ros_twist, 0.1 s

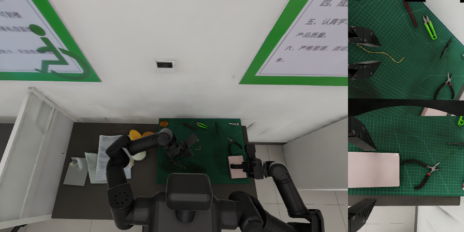R 235 -382 49, 19 2 -98, 6 -100 -1, 108. L 323 -57 56, 20 -29 -94, -82 -57 0, 36. Camera 71 45 1221, 39 0 -92, 2 -100 1

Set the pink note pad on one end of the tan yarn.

right_twist: {linear: {x: -0.027, y: -0.010, z: -0.003}, angular: {x: -0.05, y: 0.10, z: 0.01}}
right_gripper: {position: 0.108}
left_twist: {linear: {x: -0.006, y: -0.030, z: -0.009}, angular: {x: 0.01, y: 0.02, z: -0.02}}
left_gripper: {position: 0.036}
